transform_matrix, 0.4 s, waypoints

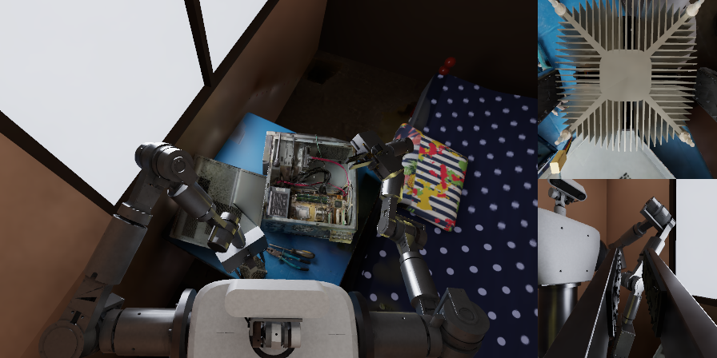R 462 -236 491, -47 78 42, 86 51 0, 14. L 214 66 137, -25 -18 -95, -57 82 0, 94. Camera 7 20 1339, 42 -1 -91, 1 -100 2
right matrix: 0.211 0.860 -0.465 0.462 -0.362 0.511 0.780 -0.236 0.908 0.003 0.419 0.491; gripper: 0.014
left matrix: -0.783 -0.568 -0.254 0.214 -0.538 0.823 -0.180 0.066 0.312 -0.004 -0.950 0.137; gripper: 0.094

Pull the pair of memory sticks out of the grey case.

right matrix: 0.211 0.860 -0.465 0.461 -0.361 0.511 0.780 -0.236 0.908 0.004 0.419 0.491; gripper: 0.013
left matrix: -0.782 -0.570 -0.255 0.218 -0.540 0.822 -0.180 0.068 0.312 -0.003 -0.950 0.179
